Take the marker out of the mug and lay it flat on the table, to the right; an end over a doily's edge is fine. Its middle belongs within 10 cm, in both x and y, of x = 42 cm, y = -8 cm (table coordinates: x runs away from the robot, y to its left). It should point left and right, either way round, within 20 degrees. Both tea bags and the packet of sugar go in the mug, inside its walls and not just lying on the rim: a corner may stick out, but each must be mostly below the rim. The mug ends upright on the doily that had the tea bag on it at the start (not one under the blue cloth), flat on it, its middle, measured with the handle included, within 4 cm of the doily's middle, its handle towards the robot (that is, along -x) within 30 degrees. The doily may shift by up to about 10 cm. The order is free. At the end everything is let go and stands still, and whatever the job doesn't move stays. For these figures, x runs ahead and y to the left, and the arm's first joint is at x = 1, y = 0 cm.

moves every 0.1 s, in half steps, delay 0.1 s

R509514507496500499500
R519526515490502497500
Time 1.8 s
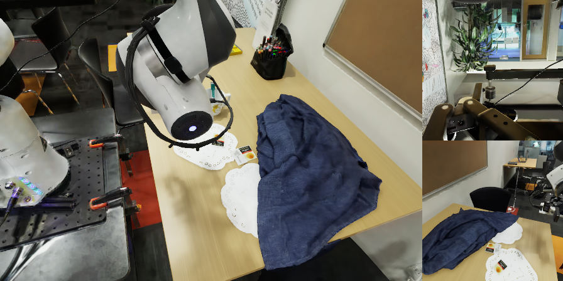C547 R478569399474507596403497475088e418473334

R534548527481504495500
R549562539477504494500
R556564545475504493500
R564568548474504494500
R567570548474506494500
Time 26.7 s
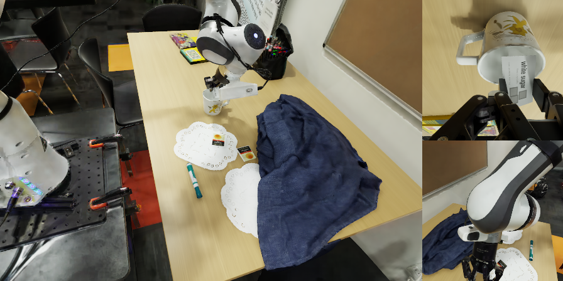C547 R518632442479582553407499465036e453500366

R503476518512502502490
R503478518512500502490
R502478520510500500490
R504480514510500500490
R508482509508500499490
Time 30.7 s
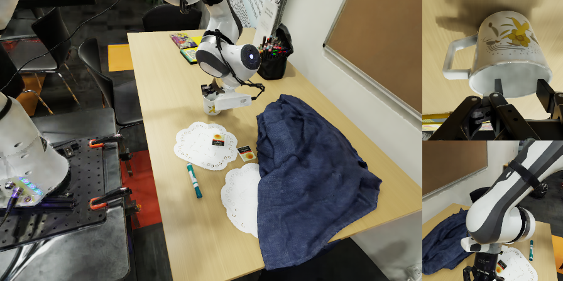C547 R515641445476578558407498464046e458507367

R517518508
R513514506
R508506503
R504500501
hold
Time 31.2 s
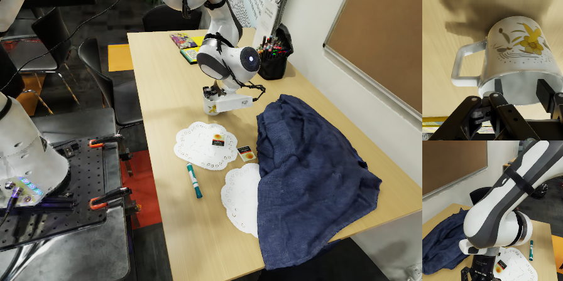C547 R517644446478578558406500465046e460509367

R498496499
R497496498
R497498498
R497498498
R497498498
R497498498
R497498498
R497498498
R497498498
R497498498
R497498498
R497498498
R497498498
R497498498
R498476496
R498454493
R505432481496508502506
R506418469493514505506
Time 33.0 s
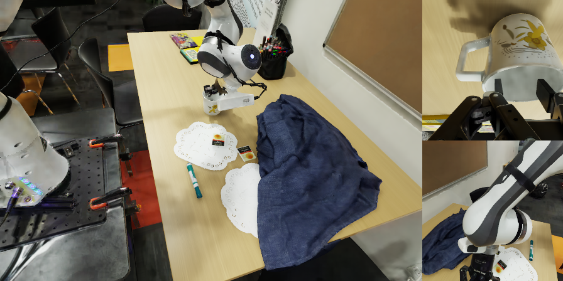C547 R518641446479579558406501465047e459508367

R513436449488526508520
R516462431483536512515
R522492415479542514528
R528512410476546511518
R522516433481536508515
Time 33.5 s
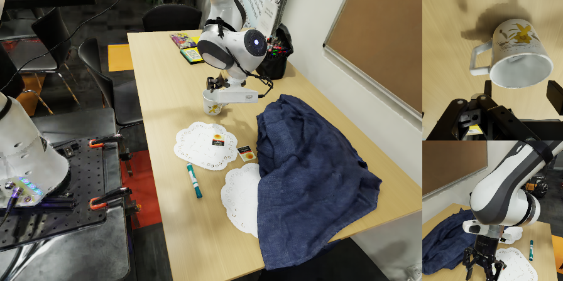C547 R523633436486582556402494483071e454500363

R520518447479536507508
R520516452478540508500
R524518447475546509500
R528520443475548509500
R530522437474550507500
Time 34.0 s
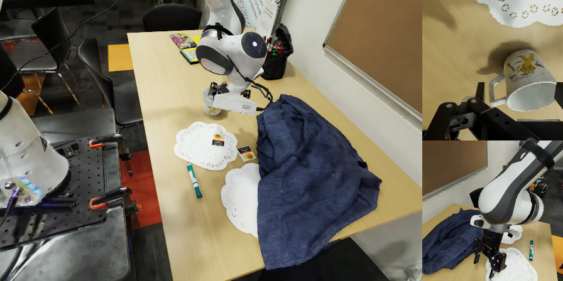C547 R528637425494588548401488509083e453499364

R532524434474550507500
R534526432474552507500
R536530432475552509500
R538534433475552509500
R541538433473550509500
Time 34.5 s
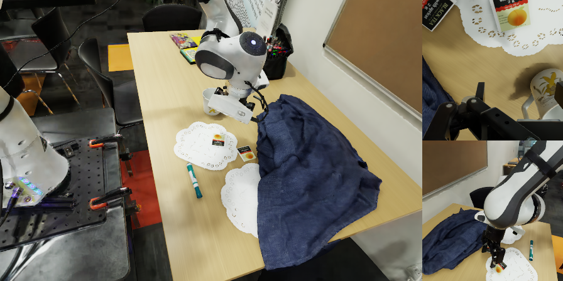C547 R533640412501594535410485541083e451499367

R544540432473550509500
R547540435472550506500
R551540439474550507500
R553540440474550507500
R543530462481536505500
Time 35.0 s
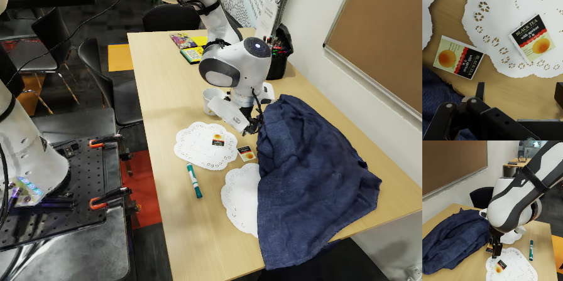C547 R538646397503598519428489569083e452502371

R539528467482532506500
R535524472483530505500
R535522472483530505500
R531518481486522504500
R527518486488518506500
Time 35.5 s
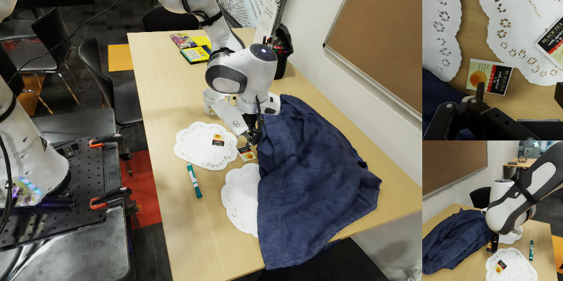C547 R542650388503600509445494583083e453507375

R526516487489516504500
R526514487489516504500
R524512489489514504500
R523510490491512505500
R520508498492510504500
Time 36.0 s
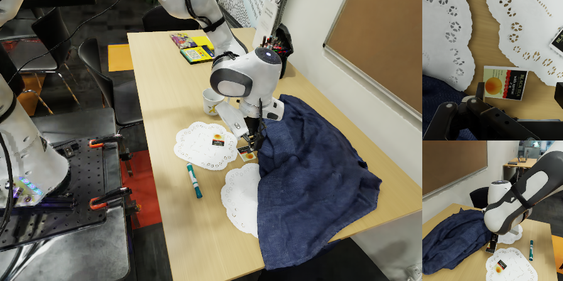C547 R544652384502600505453497588083e454511377

R521508496492510504500
R519508495490510503500
R518508499493508502500
R516506502493504502500
R513504506494502501500
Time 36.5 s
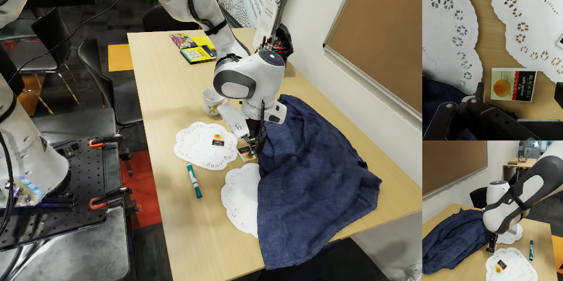C547 R545653382501600502458498591083e455512378

R512502507
R512502507
R512500507
R512502507
R509502505
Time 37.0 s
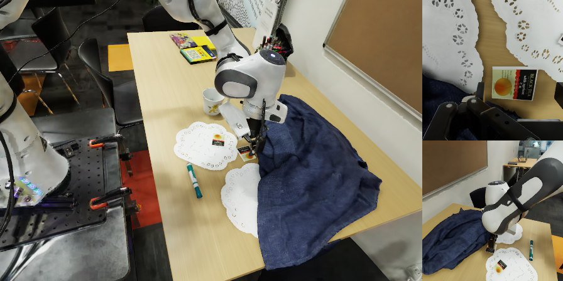C547 R546653383501600501458499591083e455514379

R506504502
hold
hold
hold
R497496500
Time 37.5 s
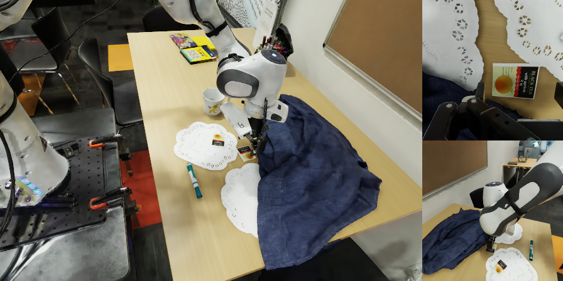C547 R547654383501600499458501591083e455516381

R497496500
R497496500
R497496500
R497496500
R497496500
R497496500
R497510500502502501500
R494522501
R494534501502504501500
R497542500
R499546502503506500500
R503544502503506500500
R509536505502504497500
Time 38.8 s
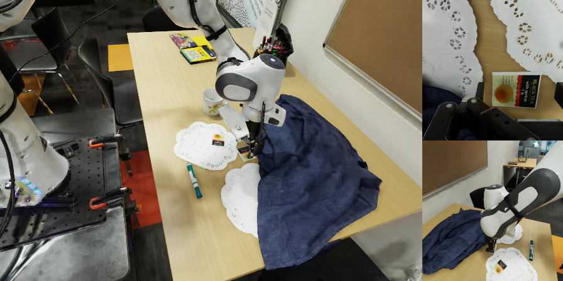C547 R545657382498600499460500592083e456517381

R512534507504504495500
R514532508504504495500
R515534507502504494500
R516536505502504494500
R516532505502502494500
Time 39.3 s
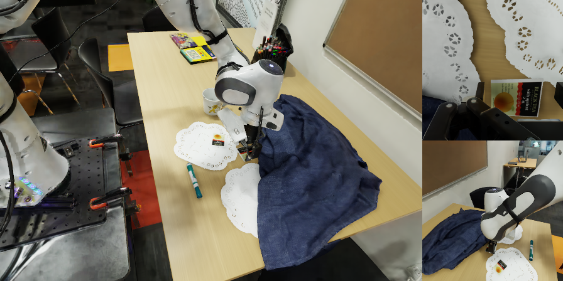C547 R544661382497600500461499592083e457519381

R518526504502502494500
R518520504502502494500
R519518505503502492500
R516516505503502492500
R516516505501502493500
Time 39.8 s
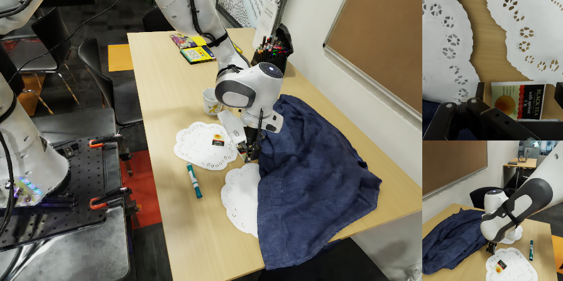C547 R545662382497600500462499592083e458521381

R513514503
R509512502
R506506502
hold
hold
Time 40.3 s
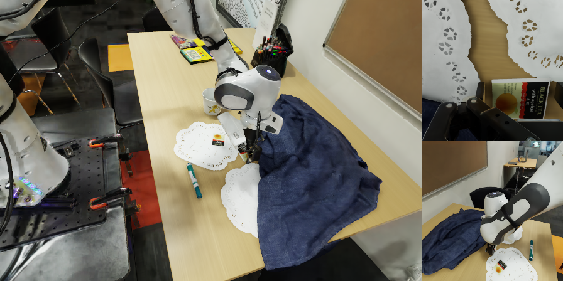C547 R546665383500600500462500593083e458522382

hold
hold
hold
hold
hold
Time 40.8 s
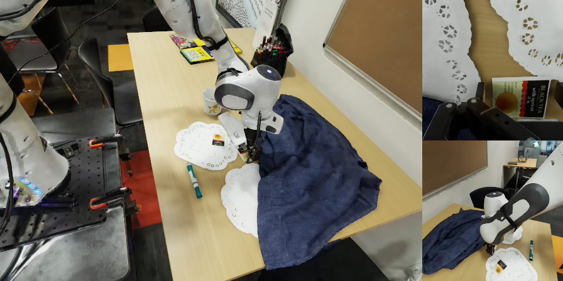C547 R547664383500600500462500593083e458523382

hold
hold
hold
R497498500502500501465
R498498499502500501465
R498498499502500501468
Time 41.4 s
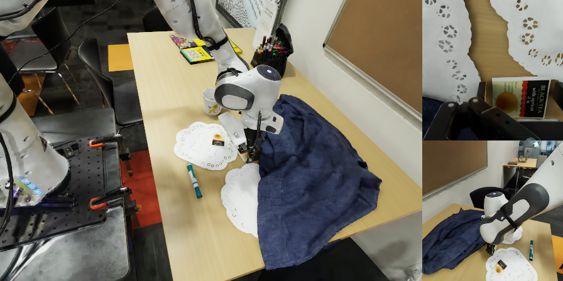C547 R547664383500600500462500593075e458522382

R497498500502500501478
R494502498502500501482
R493502499502500501482
R494502501500498500482
R494500501
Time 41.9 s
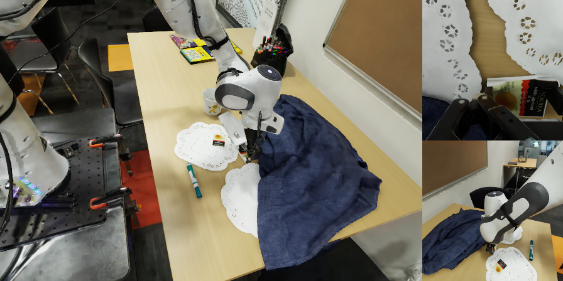C547 R547664383500600501463499593065e459522381

R494500501
R496500499
R496500499
R496476502
R496454502
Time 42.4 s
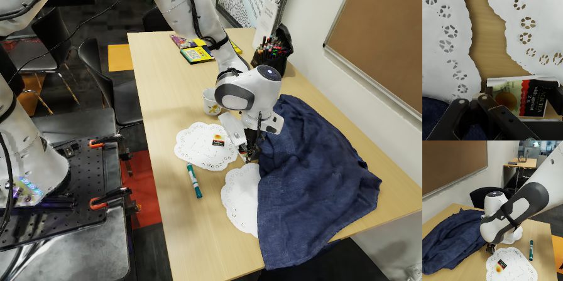C547 R547664383500600501462499593065e458522381

R490436515502510507490
R485422529504520511490
R474426543505534519490
R468434554506542525490
R464446558506546528490
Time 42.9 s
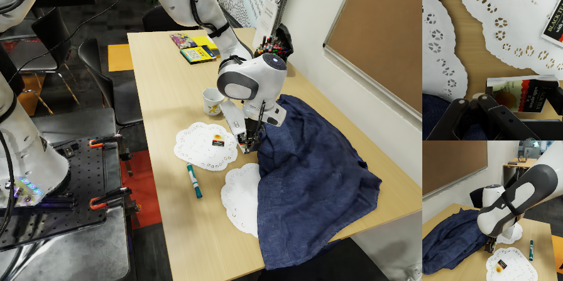C547 R544655388495600506472493596065e456517381

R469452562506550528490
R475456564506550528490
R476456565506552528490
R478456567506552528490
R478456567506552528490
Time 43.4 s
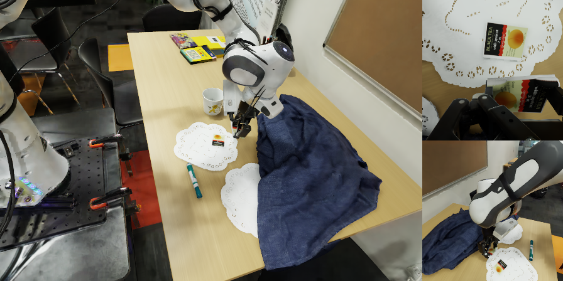C547 R537647400481597516503484599065e454513380

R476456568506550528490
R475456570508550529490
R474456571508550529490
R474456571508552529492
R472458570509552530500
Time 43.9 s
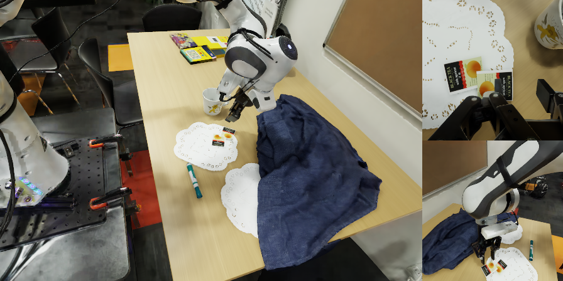C547 R531641413473591530535481592047e453511379

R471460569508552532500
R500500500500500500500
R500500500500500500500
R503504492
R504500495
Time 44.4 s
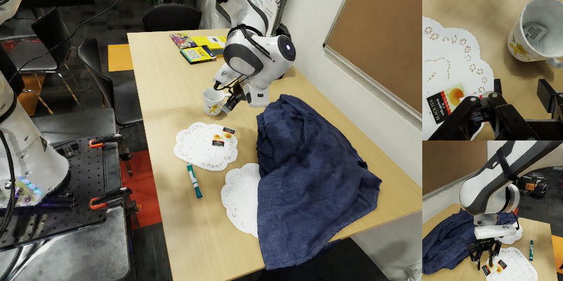C547 R528638421470587538550480584048e452510379

R505500497
R505500497
R505500497
R505500497
R505500497
R505498494494502498500
R506494489489498494500
R506490479480494487515
R502484471469490481515
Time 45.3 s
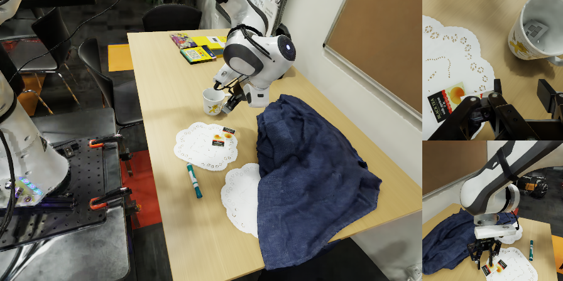C547 R529638420471588537550481585049e452510380

R498482468462486477524
R496482466459484475514
R495498465458484472520
R496514463457484471512
R495538468463486476508
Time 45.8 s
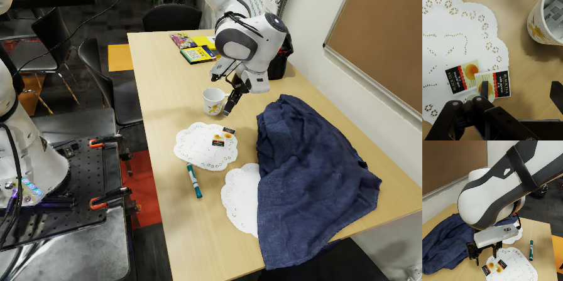C547 R530636415483597515541493591078e445507385

R497552475469488481500
R505558478474490484500
R512554479478492485500
R515546481482492488500
R514530486485494490500
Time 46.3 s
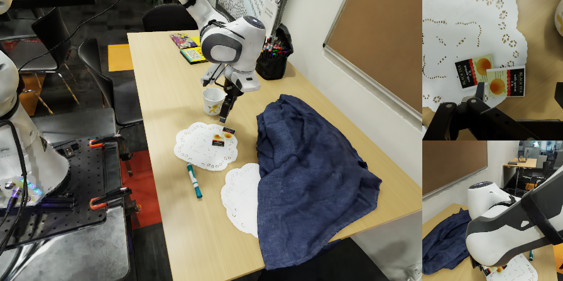C547 R528645413492600500535503594083e440510391

R514522488486494492500
R515518491488496493500
R513518493489496491500
R515520494489496491500
R514522496488494493500
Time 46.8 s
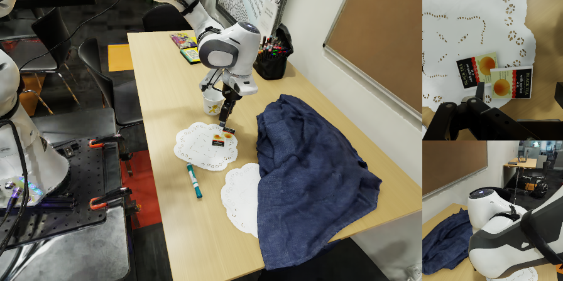C547 R529649411494600497534505594083e440513393

R512522494488494493500
R512518497489496494500
R514512498491496493500
R516506500492496494500
R516502500492496494500
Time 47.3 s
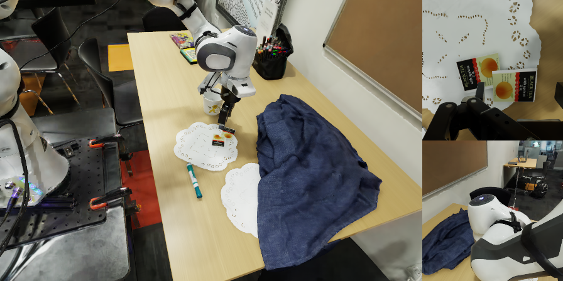C547 R528652411496600494533507594083e439515395

R517502498494496495500
R515502497494496495500
R513502500492498497500
R510504500
R506504502
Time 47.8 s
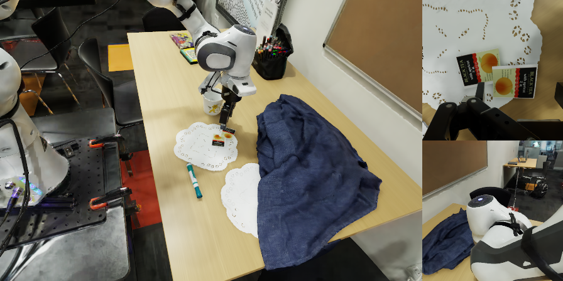C547 R530652411498600492532509594083e439516395

hold
hold
hold
R497496498
R496496499
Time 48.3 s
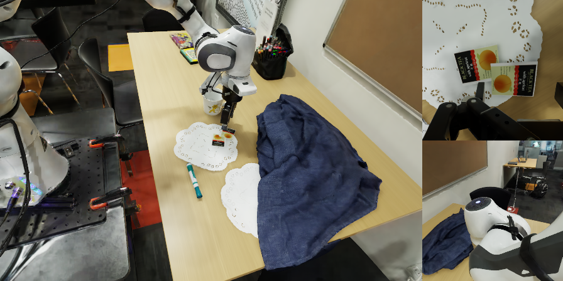C547 R531653411499599490532510594083e439517397

R494496501
R494498501
R494498501
R494498501
R496496502
R497496500
R499496502
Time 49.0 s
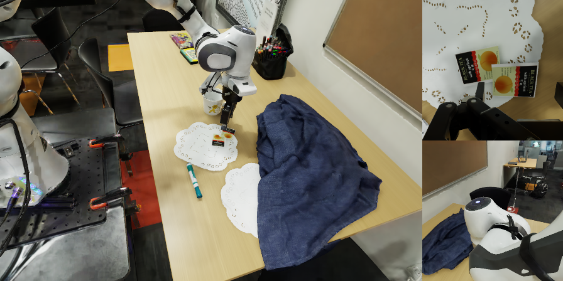C547 R530653411498599490532510594083e439517396

R499496502
R497508500503498500500
R496522499
R494534498504496501500
R495544496504496501500
R497548495504494501500
R502546497504494498500
R506538502505494497500
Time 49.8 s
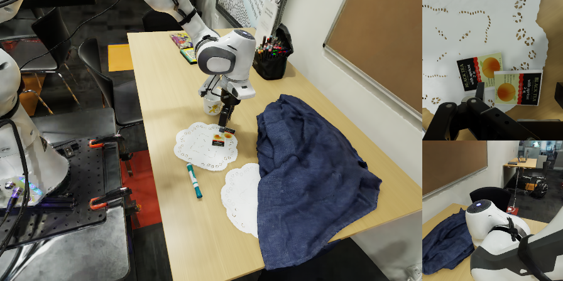C547 R528656410495599490531511594083e440518396

R509536505505496494500
R511536506505496494500
R512538504505496494500
R512540504505494494500
R515534504505494494500
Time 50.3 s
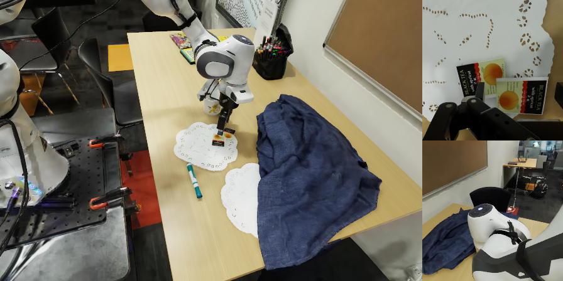C547 R527659409495599491530510595083e441520396

R515528504505496494500
R516524505505496494500
R516522505505496494500
R515520507505496494500
R513520506505498494500
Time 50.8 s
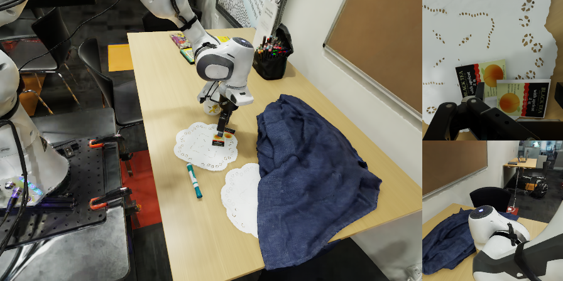C547 R527661409495599491529510595083e442521396

R510518503
R507514501
R504508501
hold
hold
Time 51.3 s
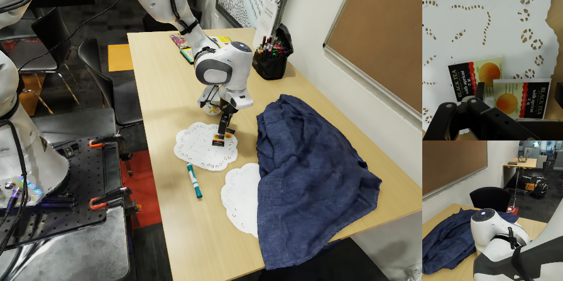C547 R529663410497600493529508595083e442522397

R499496502
R500496500
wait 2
R498496499
R497496500
R497496500
R497496500
R497496500499500502465
R497496500499500502465
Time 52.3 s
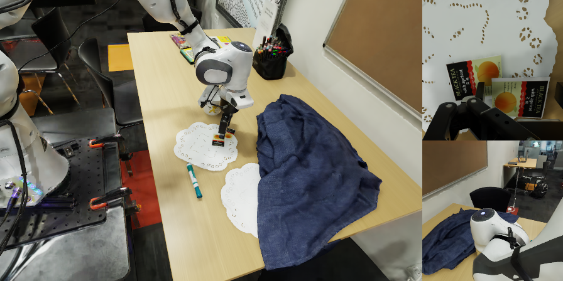C547 R529663410498600493529507595082e443523397

R497498500499500502467
R496498499499500502478
R496498499499500502482
R496498499499500502482
R496498499499500502482
R496498499
R496498499
R497498498
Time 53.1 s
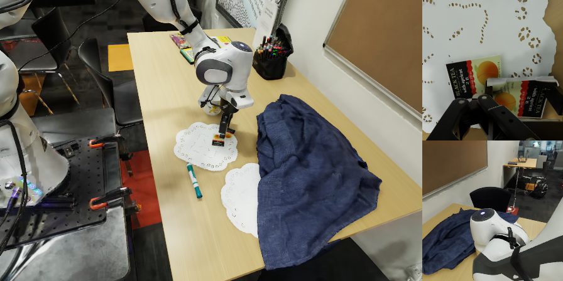C547 R529663410498600493529507595066e443523397

hold
R500476497
R500456497
R496432505505508504490
R490418513509516507490
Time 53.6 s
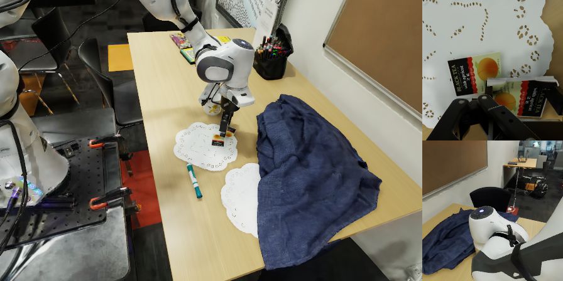C547 R530660410497600493528507596066e442521396

R482416519516526515490
R479420524522534520490
R478428531527538521490
R481434533530542524490
R480440538530542524490
